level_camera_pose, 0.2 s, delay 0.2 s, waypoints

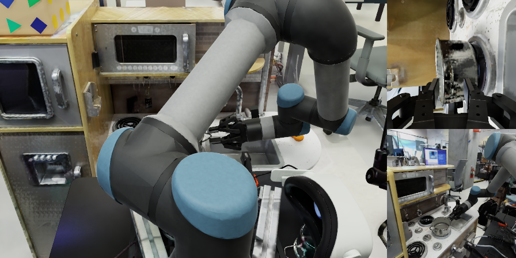R 76 651 959, -97 22 6, 21 98 -1, 32. Camera 726, 1 55 84, 100 -1 0
R519663490403522506521598499032

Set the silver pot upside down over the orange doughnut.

R518663489402521505521598499032
